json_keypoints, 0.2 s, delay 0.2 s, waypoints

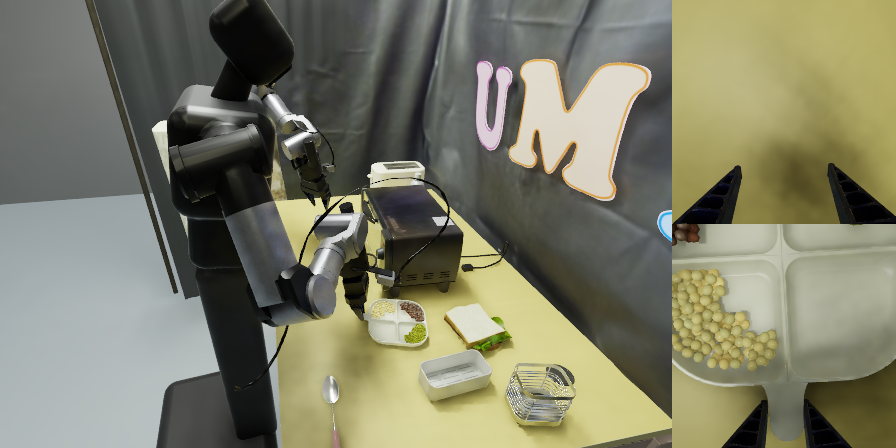R 280 -158 24, 25 -11 -96, -42 -91 0, 25. L 288 345 117, 28 20 -94, 57 -82 0, 59. Camera 14 -826 728, 24 83 -50, 96 -28 -1
{"right": {"points": [250.3, -144.0, 139.7, 289.6, -137.0, 24.3, 270.7, -178.0, 24.2]}, "left": {"points": [254.6, 321.4, 229.9, 310.3, 312.2, 116.8, 264.9, 377.5, 117.0]}}

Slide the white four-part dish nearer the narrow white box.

{"right": {"points": [276.1, -135.0, 141.6, 309.7, -143.5, 26.3, 299.6, -160.8, 26.3]}, "left": {"points": [254.8, 321.4, 229.9, 310.6, 312.0, 116.8, 265.0, 377.7, 117.1]}}
